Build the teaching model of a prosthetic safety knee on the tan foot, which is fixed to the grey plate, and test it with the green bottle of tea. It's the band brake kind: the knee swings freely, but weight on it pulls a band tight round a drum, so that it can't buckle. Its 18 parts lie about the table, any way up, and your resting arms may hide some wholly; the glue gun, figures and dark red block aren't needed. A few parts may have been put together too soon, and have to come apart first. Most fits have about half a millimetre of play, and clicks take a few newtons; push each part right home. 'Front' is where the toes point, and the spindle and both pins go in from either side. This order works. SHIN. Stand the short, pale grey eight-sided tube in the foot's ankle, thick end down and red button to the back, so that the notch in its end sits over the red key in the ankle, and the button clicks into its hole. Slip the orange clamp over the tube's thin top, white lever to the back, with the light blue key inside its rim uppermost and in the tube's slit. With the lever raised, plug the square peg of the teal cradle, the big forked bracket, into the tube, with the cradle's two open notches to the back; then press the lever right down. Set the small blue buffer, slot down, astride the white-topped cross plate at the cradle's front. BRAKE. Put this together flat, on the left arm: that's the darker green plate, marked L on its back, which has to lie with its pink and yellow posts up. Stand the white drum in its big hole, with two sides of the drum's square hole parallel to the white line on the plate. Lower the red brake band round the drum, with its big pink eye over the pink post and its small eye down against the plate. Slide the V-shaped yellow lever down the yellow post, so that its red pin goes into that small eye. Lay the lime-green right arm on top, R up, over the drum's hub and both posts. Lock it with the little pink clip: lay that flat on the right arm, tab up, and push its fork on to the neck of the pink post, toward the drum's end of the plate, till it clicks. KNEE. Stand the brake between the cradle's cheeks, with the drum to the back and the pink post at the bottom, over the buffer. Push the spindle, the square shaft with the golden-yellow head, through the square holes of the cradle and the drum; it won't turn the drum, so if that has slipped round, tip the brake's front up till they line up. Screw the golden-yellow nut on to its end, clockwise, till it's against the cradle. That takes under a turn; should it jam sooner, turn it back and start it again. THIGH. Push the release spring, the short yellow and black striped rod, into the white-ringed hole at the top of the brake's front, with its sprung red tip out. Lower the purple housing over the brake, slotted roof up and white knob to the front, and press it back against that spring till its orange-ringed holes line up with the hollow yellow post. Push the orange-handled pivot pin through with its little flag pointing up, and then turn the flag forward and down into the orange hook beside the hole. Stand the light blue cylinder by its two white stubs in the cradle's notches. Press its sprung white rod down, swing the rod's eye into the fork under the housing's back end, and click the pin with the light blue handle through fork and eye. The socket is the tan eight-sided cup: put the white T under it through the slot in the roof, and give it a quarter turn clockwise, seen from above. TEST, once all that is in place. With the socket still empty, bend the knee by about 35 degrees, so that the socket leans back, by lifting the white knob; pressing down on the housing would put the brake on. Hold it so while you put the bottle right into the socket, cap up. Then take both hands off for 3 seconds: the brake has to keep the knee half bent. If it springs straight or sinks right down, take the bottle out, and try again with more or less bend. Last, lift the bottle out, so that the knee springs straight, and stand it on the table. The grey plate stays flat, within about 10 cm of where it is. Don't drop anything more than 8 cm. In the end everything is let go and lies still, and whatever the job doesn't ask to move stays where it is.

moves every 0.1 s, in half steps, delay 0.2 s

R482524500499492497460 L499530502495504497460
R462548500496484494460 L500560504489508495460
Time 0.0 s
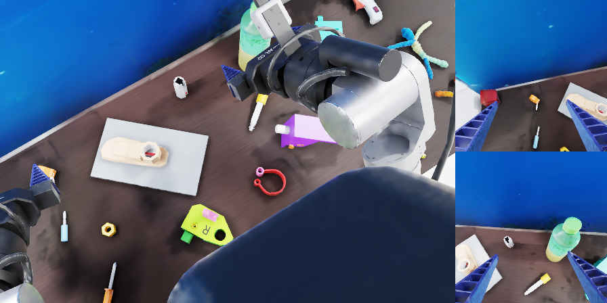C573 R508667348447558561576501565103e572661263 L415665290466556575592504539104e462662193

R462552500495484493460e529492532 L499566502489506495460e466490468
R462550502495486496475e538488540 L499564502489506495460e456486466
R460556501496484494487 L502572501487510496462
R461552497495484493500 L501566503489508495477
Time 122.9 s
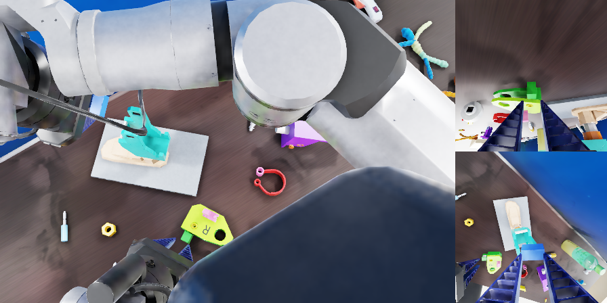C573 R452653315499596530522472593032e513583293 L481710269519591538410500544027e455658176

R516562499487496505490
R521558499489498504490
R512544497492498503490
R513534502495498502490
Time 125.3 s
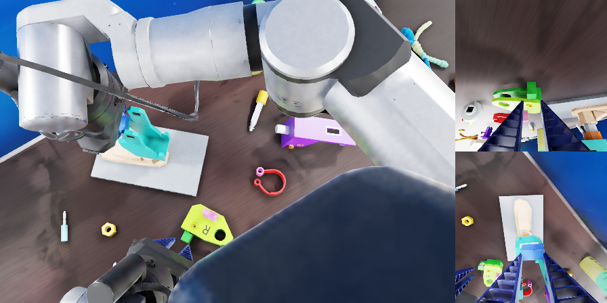C573 R456676316493598516516486598032e520595302 L481710269519591538410500544027e455658176

R500506496
R499504493
R498502495492500503490
R498502499485500504490
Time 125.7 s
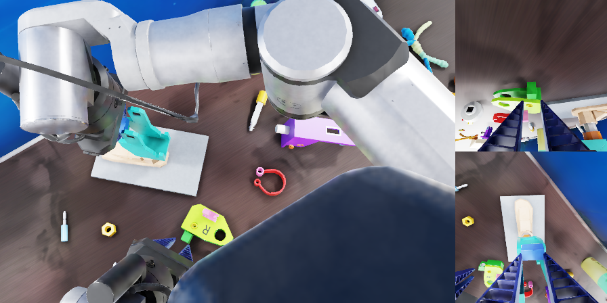C573 R455677315493599515516486598032e520595302 L481711269519591538410500544027e455658176

R499502502480502504490
R497500501480502504490
R497500501488502503490
hold
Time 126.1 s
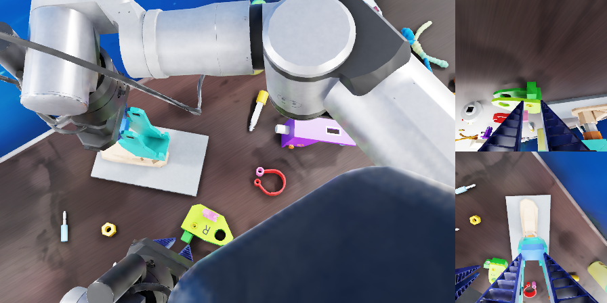C573 R455678315491599506516496599032e521596303 L481711269519591538410500544027e455658176

hold
hold
hold
hold
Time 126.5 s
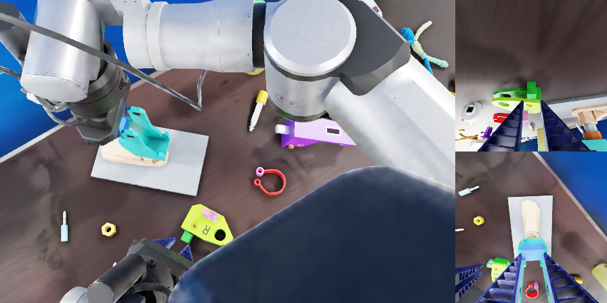C573 R455678315490599502517500599032e521597303 L481711269519591538410500544027e455658176

hold
R503498499499500502490
R505496498500502504490
R504498500
R500504500
R500508500
R500510500
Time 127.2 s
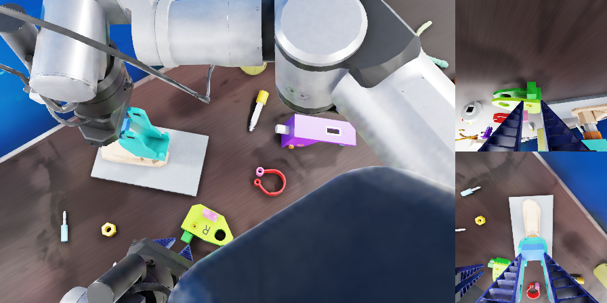C573 R456677315488599502517500598032e523597305 L481711269519591538410500544027e455658176

R500510500
R500510500
R500512500
R502510501
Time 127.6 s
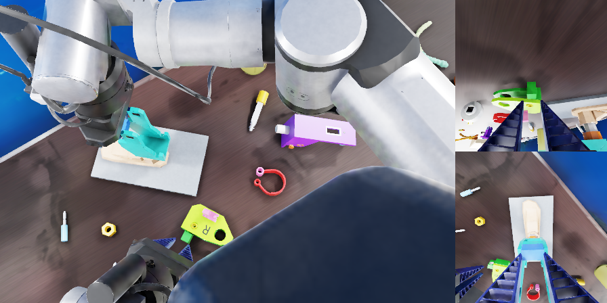C573 R455678315487599502518500598033e523597305 L481711269519591538410500544027e455658176

R502506501
R500504500
hold
hold
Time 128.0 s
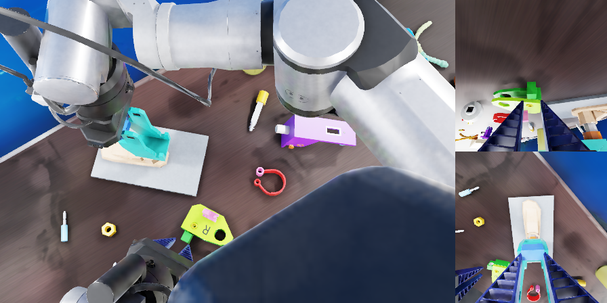C573 R456680315488599502518500598033e523598305 L481711269519591538410500544027e455658176

hold
R500502500500498500514
R500500500500498500507
R500500500500500500505
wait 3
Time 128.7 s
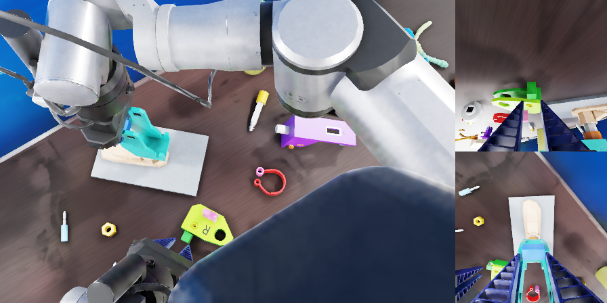C573 R456680315488599502517500599040e523598305 L481711269519591538410500544027e455658176

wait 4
R504476500
R507454499
R507440499
R506440496
R512446499498508499500
R517452501496514498500
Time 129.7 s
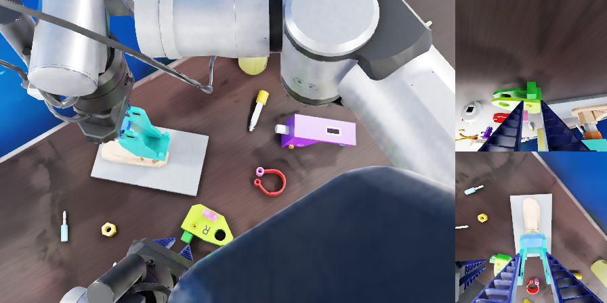C573 R457673315488599502517500599039e525594307 L481711269519591538410500544027e455658176

R527462504493524497488
R533466505491530496488
R537478502489534495493
R534486499489534495500
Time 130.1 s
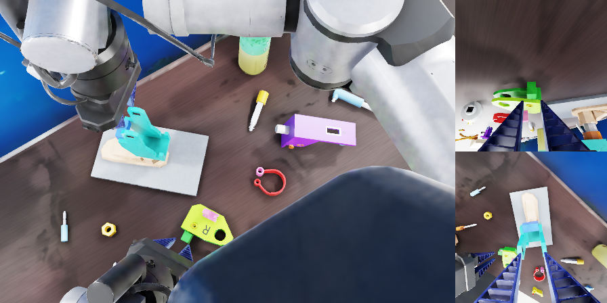C573 R461664315490599500528503596035e527589309 L481711269519591538410500544027e455658176

R531504491487534494500
R527518482487534494500
R526528477487534494500
R525532476489534495500
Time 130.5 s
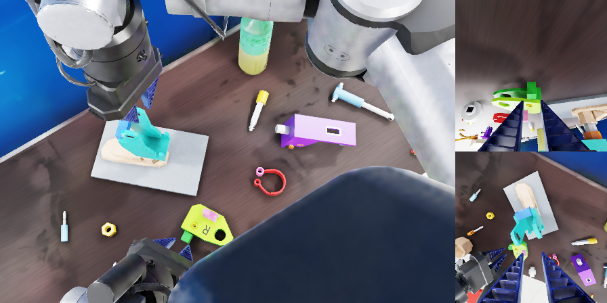C573 R467661315493600495551508585028e532589312 L481711269519591538410500544027e455658176

R523534475489534495500
R524534474487534494500
R526534475487534494500
R525534476487534494500
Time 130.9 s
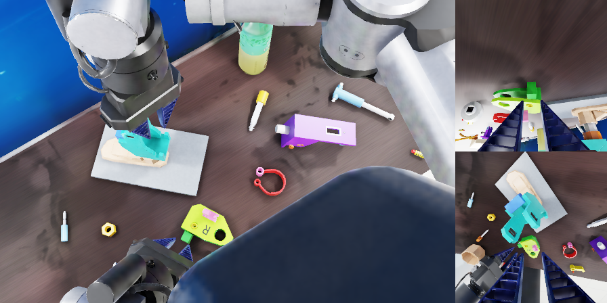C573 R473668309495599487574512566028e537593314 L481711269519591538410500544027e455658176

R526534475487534494500
R525532476489534495500
R526532475489534495500
R526534475487534494500e534538507
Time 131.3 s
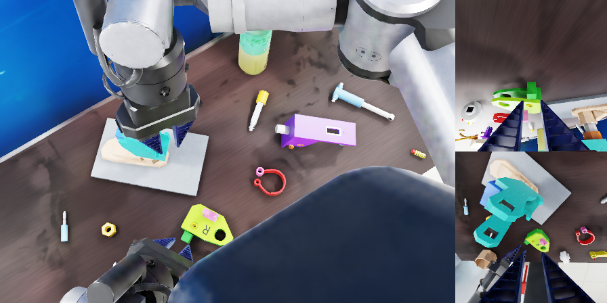C573 R477674305495598481588513546028e541597316 L481711269519591538410500544027e455658176

R526534475487534494500e535540506
R524532474487534494500
R523530475489534495500
R523532475489534495500
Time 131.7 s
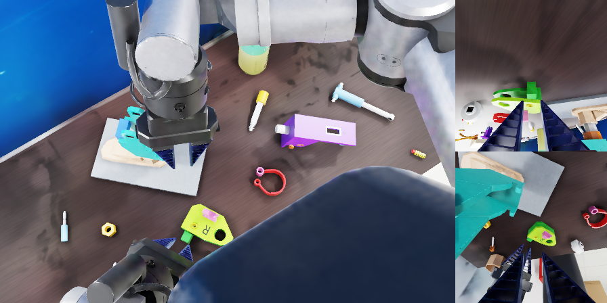C573 R483682299494596473598512518028e549604318 L481711269519591538410500544027e455658176

R525534476489534495500
R525534476489534495500
R525534476487534494500
R526534475487534494500
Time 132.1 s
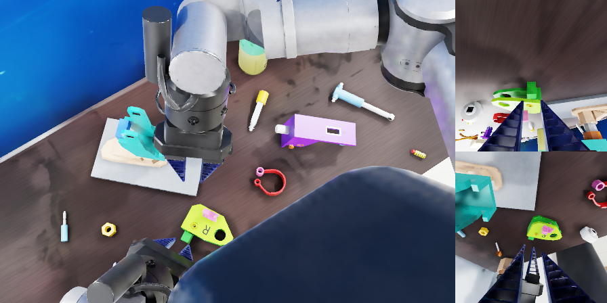C573 R487688294489594468599508491028e557608319 L481711269519591538410500544027e455658176

R525534476489532495500
R521530479491528496500
R516522485493520497500e528524493
R510520489496510498500e517522493
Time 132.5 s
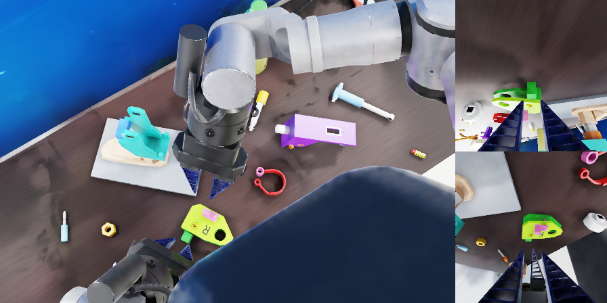C573 R491695290485592463594503467028e565612319 L481711269519591538410500544027e455658176

R503518490498506499500
R500516491
R500514491498504499500
R499512493
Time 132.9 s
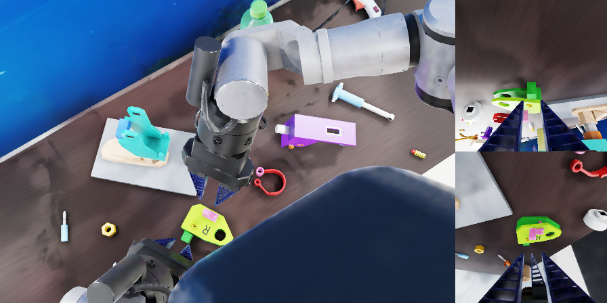C573 R493698288483591463591500460028e568616318 L481711269519591538410500544027e455658176

R500512496500504500500
R500512496
R501512494498502499500
R500508496
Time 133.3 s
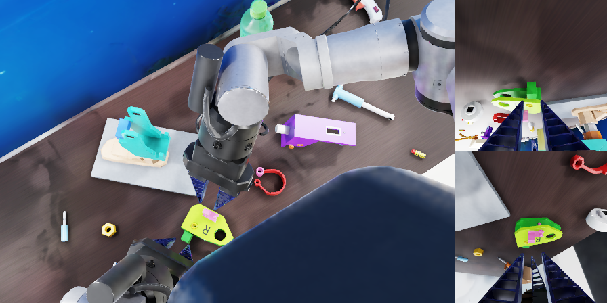C573 R493701286482591463590500457028e569617318 L481711269519591538410500544027e455658176

R501504498
hold
hold
hold
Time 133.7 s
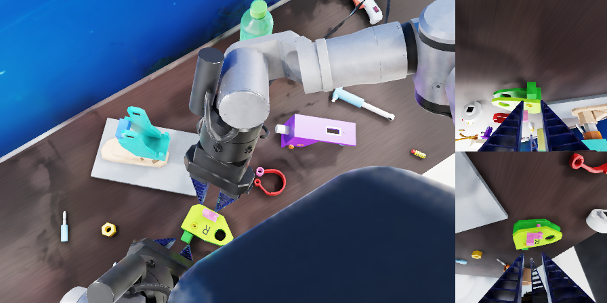C573 R493703286483591462590499456028e569618317 L481711269519591538410500544027e455658176

L504512506
L506524512
L506526512
L504514506
L502510505
L503512508
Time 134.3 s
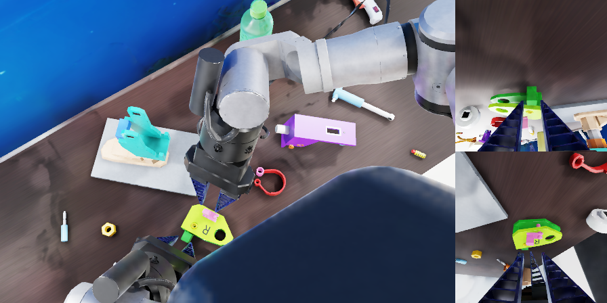C573 R493703286483591462590499456028e569618317 L481714270519591538410500544027e456658177

L503514508
L504512506
L502512505
L504512506
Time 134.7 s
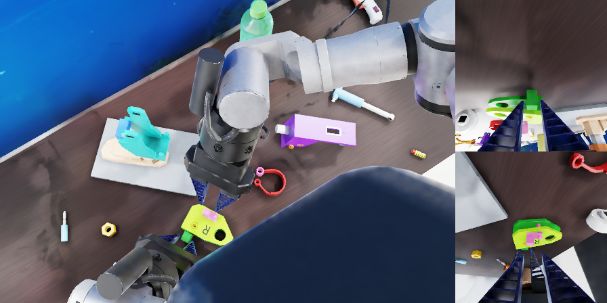C573 R493703286483591462590499456028e569618317 L482717271519591538410501544027e456659178

L502508505
L501504503502500501473
L501500503502500501473
L502500501500500500485
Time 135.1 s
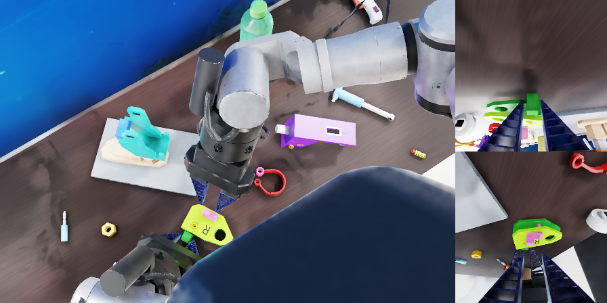C573 R493703286483591462590499456028e569618317 L482719272519591538410500544021e457659179

L500500500500500500484
L500500500500500500484
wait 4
R495510496497506501500
R492520494497510501500
R493522492498510499500
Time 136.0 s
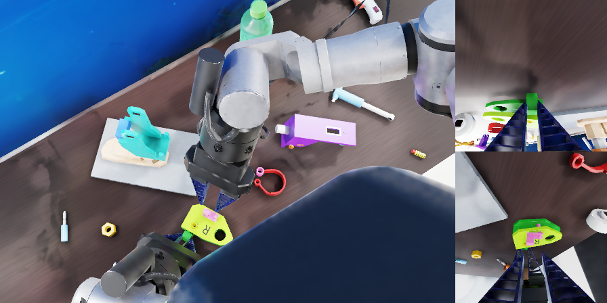C573 R493703286483591462590499456028e569618317 L482719273518591538410500543016e457659179

R495514496
R498510495
R498512495
R499514493
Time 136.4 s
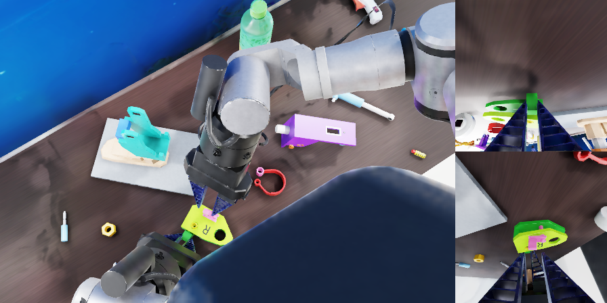C573 R492706285480590462587499451028e569620316 L482719273518591538410500543016e457659179

R500512496
R498512495
R498512495
R499508497
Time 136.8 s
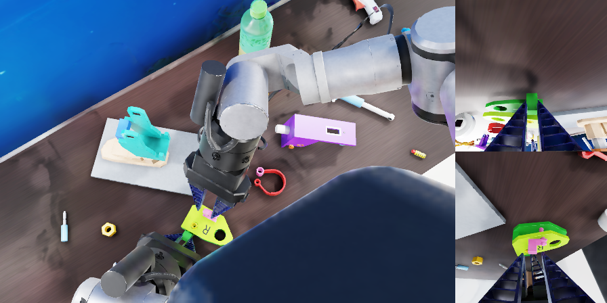C573 R492708284480590462587499451028e568622316 L482719273518591538410500543016e457659179

R500504500500500500472
R500502500500500500472
R501500498500500500484
R501500498500500500488
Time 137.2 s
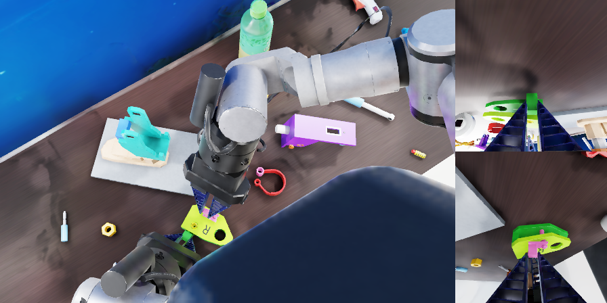C573 R491709283480590462587499451016e568622315 L482719273518591538410500543016e457659179

R500500500500500500488
R500500500500500500488
R500502500
R501500498
R501500498
hold
R497500501
R494500504
R491500505
R488500506
R488500506
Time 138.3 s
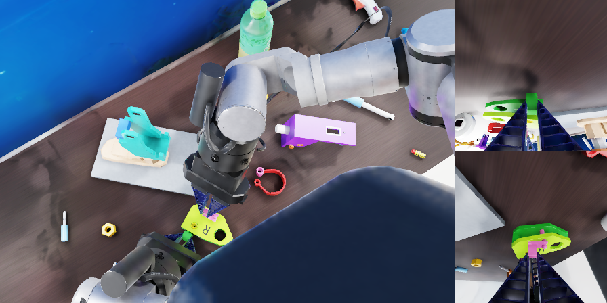C573 R491709284480590461587498451012e567622315 L482719273518591538410500543016e457659179

R486500507
R500500500500500500490
R500500500
hold
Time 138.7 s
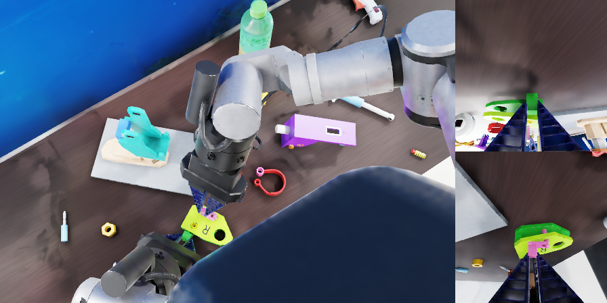C573 R490709284481590461587497451012e566623315 L482719273518591538410500543016e457659179

hold
hold
R496500503
R491500505
R488500506
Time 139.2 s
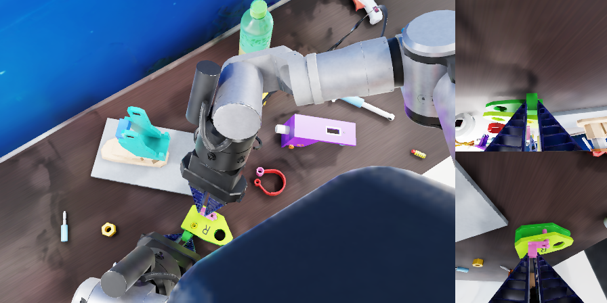C573 R490709284481590461587498451012e566623315 L482719273518591538410500543016e457659179

R485500508
R500500500500500500490
R500500500
hold
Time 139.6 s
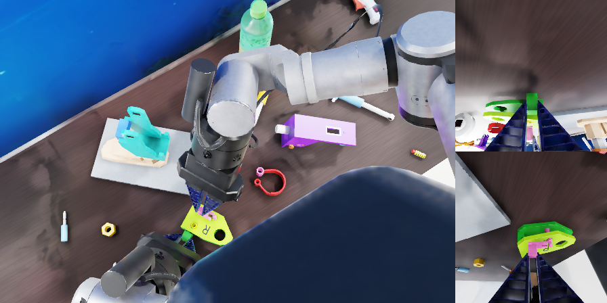C573 R489709284481590460587497451012e564623315 L482719273518591538410500543016e457659179

hold
hold
hold
L500500500500500500514
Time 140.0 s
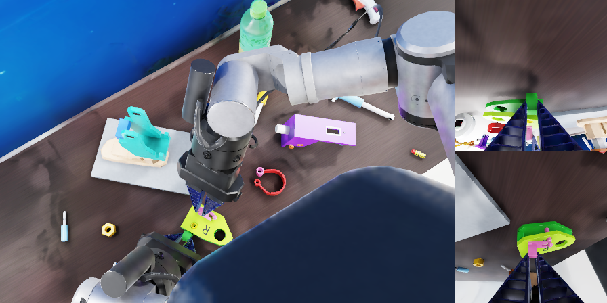C573 R489709284481590460587497451012e564623315 L482719273518591538410500543016e457659179

L500500500500500500512
L500500500500500500510
hold
hold
hold
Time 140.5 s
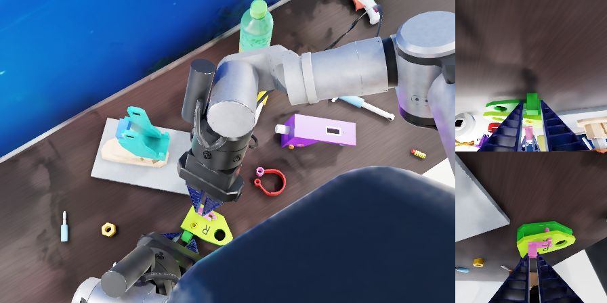C573 R489709284481590460587497451012e565623315 L482719273518591538410500543027e457659179

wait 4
R501492512
R503484521501500503490
R517484544505500504490
R529490556506500505490
R522496542
R517510530503500504490
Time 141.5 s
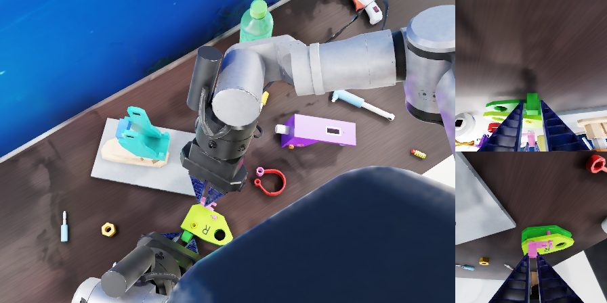C573 R490707288480590462588499452012e566621316 L482719273518591538410500543027e457659179

R515518529
R517522530503502504490
R508512520
R505514509
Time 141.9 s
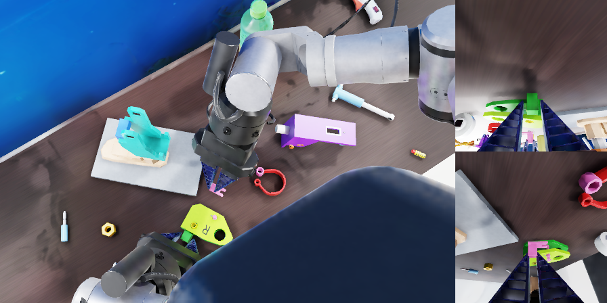C573 R495710296478591464588502452012e571621316 L482719273518591538410500543027e457659179

R499516506
R499516502
R502514501
R502514501
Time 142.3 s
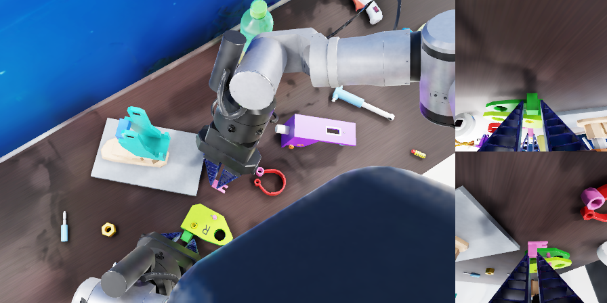C573 R495712298477591465587504451012e571622316 L482719273518591538410500543027e457659179

R500514500
R499512502
R502512501
R502508501e505510494
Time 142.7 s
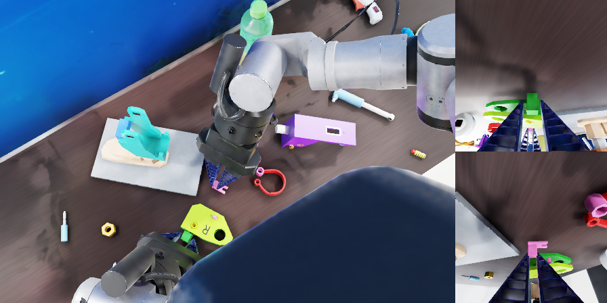C573 R496715298477591465587504451012e571624315 L482719273518591538410500543027e457659179

hold
hold
hold
hold
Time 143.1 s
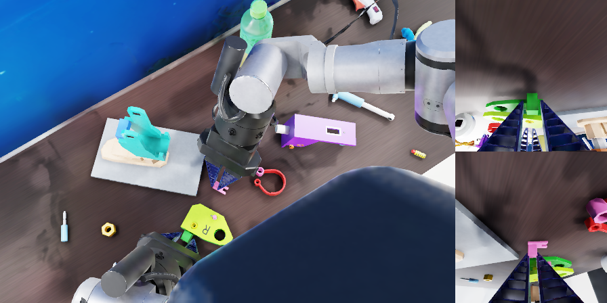C573 R496717299477591465587504451012e571625314 L482719273518591538410500543027e457659179

hold
R500502500
R500504500
R500506500
R498506499
R500500500
R500500500
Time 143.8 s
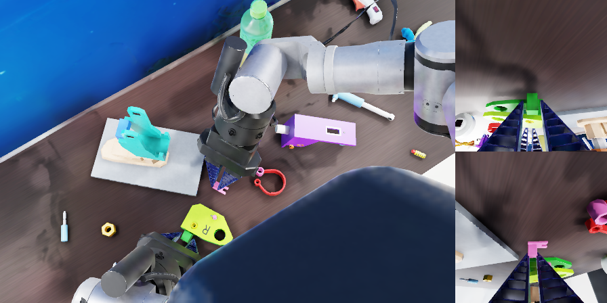C573 R496717299477591465587504452012e571626314 L482719273518591538410500543027e457659179

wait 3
R502500501500500500514
R502500501500500500512
R500500500500500500510
hold
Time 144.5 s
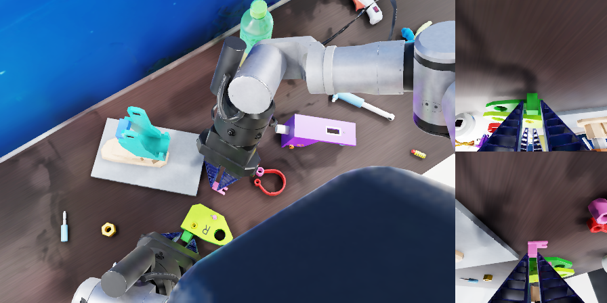C573 R495717298476590464587504452018e571626314 L482719273518591538410500543027e457659179

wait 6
R507482508 L498480490
R515462516502498501500 L493460481
R525458512505490504500 L494458484498508504500
R534464503508482506500 L496466489499516506500
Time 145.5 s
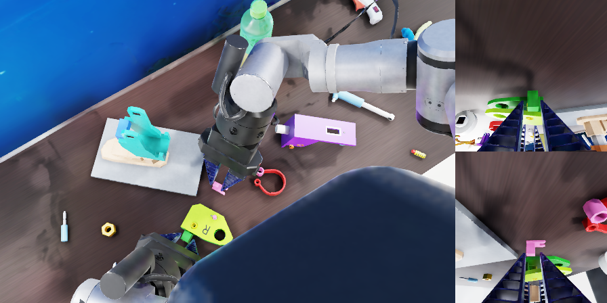C573 R497715299477591465588504452023e572624314 L482716272518591538410500544027e456659179

R548476492510474507532 L502478501497526510540
R554482488513468511532 L507488503496532513540
R558486486513466511520 L512492508496534513534e484502548
R558486486513466511500 L511496505496536513515e486500549
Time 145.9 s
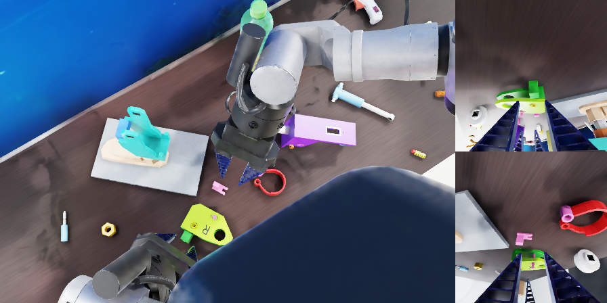C573 R505709300477592467593511466042e580619316 L482710270518592534417496556049e452658182

R558486486513466511500 L514494509494536513505
R561486485514468509500 L512494508494534513500
R561486485514468509500e556480485 L514494509496534513500
R559486484513466511500e555478482 L513496506496536513500
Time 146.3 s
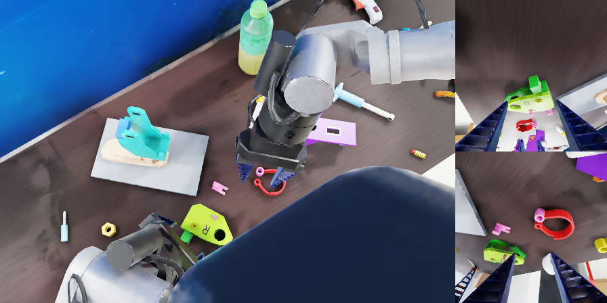C573 R516706298478593470597519488054e590614315 L484709271517595527432492573074e448657190

R534492490505480507500 L513494506496536513500
R508496497 L512494508496534513500e473478560
R496498500 L514494509494536513500e473474565
L507496508495536515500
